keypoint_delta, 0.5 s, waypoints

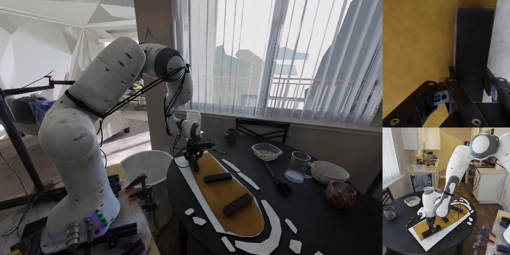R 16 600 837, 0 100 0, -97 0 -26, 37. Camera 627, 0 39 92, 100 0 0

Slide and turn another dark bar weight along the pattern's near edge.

R503500501531500509468500493
